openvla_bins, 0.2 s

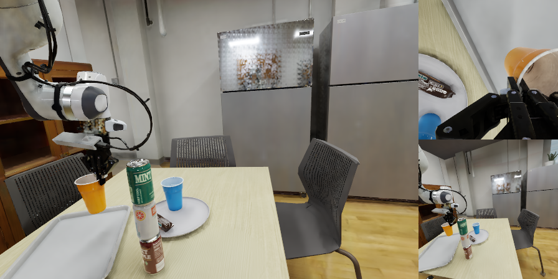R -361 138 742, -4 96 26, -97 -10 22, 5. Camera 485, -8 -97 -24

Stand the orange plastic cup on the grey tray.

107 132 135 128 128 128 1
